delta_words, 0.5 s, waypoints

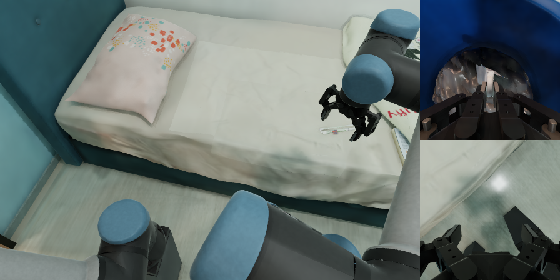R 344 551 461, 1 100 -2, 60 -2 -80, 85. L -1050 644 85, -18 98 -4, -20 0 98, 9. Camera 864, 0 80 60, 100 0 0

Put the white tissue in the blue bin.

R right 0 open 1 L up 4 tipaway 0 close 9
